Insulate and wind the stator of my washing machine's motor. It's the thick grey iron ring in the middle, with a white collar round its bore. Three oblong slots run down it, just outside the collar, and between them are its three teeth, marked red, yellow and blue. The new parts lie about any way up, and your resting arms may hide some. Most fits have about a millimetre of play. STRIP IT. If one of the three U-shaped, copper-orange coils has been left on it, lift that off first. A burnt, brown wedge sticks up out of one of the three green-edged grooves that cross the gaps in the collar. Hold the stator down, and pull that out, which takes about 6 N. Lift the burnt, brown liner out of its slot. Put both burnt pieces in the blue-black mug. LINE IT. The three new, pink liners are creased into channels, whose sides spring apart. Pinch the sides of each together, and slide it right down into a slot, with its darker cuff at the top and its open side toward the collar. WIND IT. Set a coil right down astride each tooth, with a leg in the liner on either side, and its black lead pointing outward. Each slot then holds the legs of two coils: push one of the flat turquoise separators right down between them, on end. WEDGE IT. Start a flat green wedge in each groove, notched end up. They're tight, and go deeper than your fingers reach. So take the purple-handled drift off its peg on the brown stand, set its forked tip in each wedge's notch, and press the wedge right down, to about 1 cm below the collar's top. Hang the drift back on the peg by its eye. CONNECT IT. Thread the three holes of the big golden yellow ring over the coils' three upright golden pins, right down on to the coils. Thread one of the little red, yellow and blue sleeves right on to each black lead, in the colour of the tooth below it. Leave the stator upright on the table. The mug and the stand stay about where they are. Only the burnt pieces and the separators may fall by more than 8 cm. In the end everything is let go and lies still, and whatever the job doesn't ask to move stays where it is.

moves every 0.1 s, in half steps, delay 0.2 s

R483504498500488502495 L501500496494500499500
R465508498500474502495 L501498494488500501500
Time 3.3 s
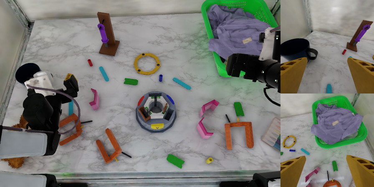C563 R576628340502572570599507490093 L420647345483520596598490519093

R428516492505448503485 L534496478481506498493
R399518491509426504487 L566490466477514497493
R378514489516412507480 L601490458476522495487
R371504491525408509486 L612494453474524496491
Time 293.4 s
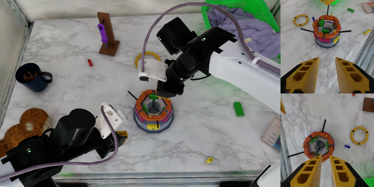C563 R513636322463592509519498598020 L481644297557567547564500423036

R633500393475566473500
R626502407480564478505
R621506420483562481500
R621530455484564483500
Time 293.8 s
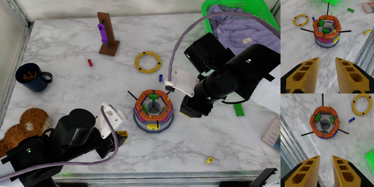C563 R532633307474596513549502587028 L481644297557567547564500423036

R620550484484568485500
R618570520487572489506
R610578542492572492506
R606578559497568497506
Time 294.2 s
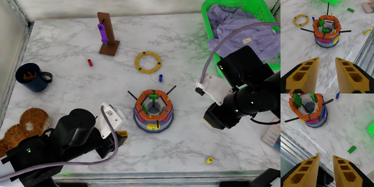C563 R551638304483597517576502564032 L481644297557567547564500423036

R604576566501566498500
R602578569500562498500
R600584569497560497500
R587588556495550497505
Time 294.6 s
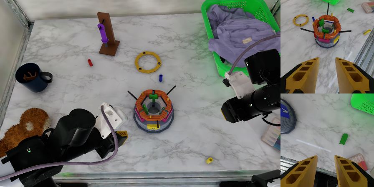C563 R569649312492597522595501530038 L481644297557567547564500423036

R575590540493540497505
R543580517491522498500
R518572500487510499500
R503548493490502500500
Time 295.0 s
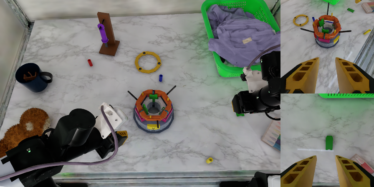C563 R582661319498598521600501505042 L481644297557567547564500423036

R500532492492500500500
R500522492492500500500
R498520490490500500500
R497520486490500500500
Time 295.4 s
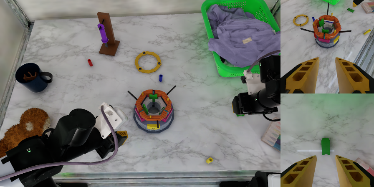C563 R583665319499598521600500504042 L481644297557567547564500423036

R499522486488500501500
R499518486490500500500
R499514488492500500500
R498506492
